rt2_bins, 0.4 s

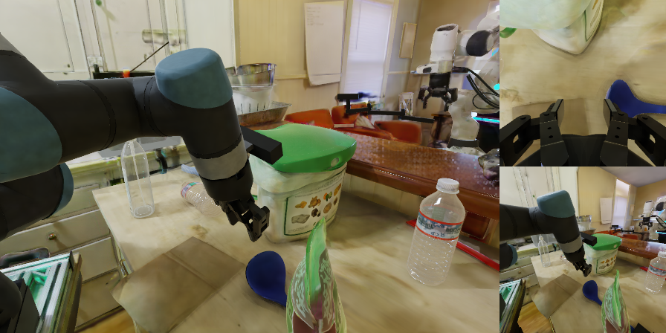R 440 -130 116, 33 24 -91, 24 -96 -17, 48. Camera 244 -499 378, 47 82 -34, 86 -50 -2

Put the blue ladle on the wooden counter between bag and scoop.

0 128 118 118 127 127 125 166
